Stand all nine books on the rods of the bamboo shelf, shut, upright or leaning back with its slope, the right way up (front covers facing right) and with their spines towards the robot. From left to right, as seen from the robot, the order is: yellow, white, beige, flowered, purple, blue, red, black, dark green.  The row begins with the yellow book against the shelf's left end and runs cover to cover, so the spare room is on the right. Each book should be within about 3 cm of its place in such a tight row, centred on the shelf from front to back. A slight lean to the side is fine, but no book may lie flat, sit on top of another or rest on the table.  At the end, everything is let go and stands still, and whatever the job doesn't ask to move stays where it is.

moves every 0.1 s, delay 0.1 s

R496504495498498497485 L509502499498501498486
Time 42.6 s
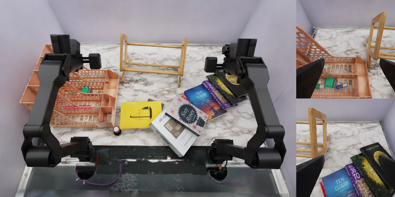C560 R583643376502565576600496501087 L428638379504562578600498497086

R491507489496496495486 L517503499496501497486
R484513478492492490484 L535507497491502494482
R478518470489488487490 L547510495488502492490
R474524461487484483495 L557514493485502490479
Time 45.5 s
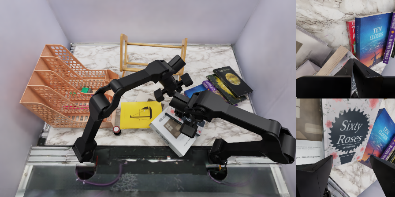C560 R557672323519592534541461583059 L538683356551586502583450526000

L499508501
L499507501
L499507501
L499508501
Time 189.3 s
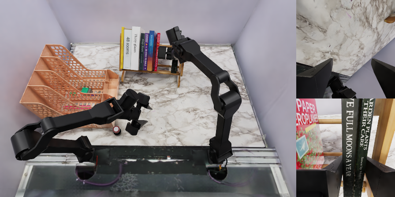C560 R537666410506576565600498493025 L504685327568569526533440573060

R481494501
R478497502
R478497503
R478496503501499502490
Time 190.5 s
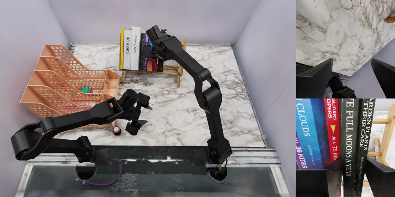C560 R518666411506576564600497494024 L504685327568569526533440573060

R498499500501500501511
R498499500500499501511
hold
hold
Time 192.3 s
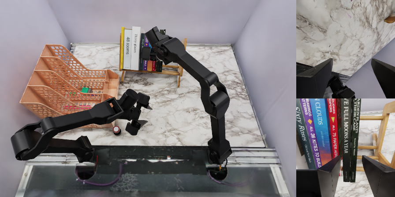C560 R517659401504576565600499495034 L504685327568569526533440573060

R528499467500501499518
R530502467500500500525
R530503467500500500516
R517501481500500500508
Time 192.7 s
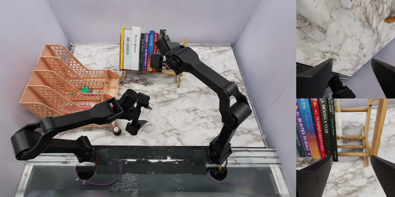C560 R529657386505575566600499494067 L504685327568569526533440573060

R505501494
hold
hold
hold
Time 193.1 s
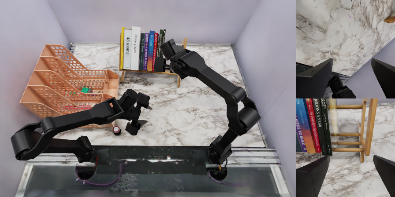C560 R532657382505575566600499494070 L504685327568569526533440573060

hold
hold
hold
hold
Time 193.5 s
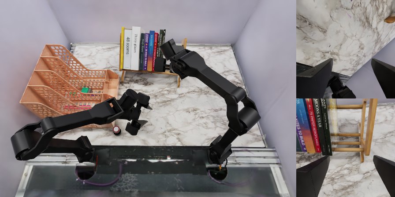C560 R532657382505575566600499494070 L504685327568569526533440573060

hold
hold
hold
hold
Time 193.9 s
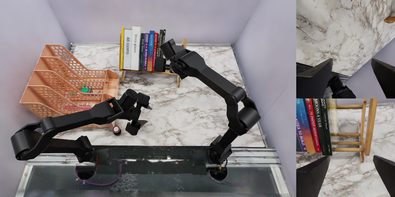C560 R532657382505575566600499494070 L504685327568569526533440573060

hold
hold
hold
hold
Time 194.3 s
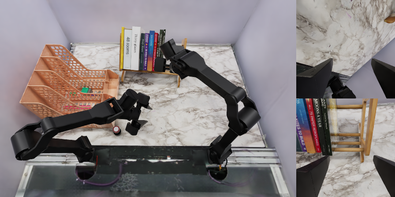C560 R532657382505575566600499494070 L504685327568569526533440573060

done
